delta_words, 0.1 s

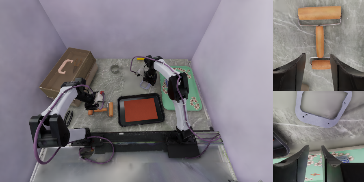R 150 802 546, -9 100 3, 20 -1 98, 26. L -252 751 325, 53 85 3, 8 -1 -100, 46. Camera 862, 2 86 50, 100 -2 0

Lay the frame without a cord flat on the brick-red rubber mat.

R left 71 down 1 near 2 tipaway 1 cw 15 tipleft 5 open 2 L left 1 tipaway 0 open 1
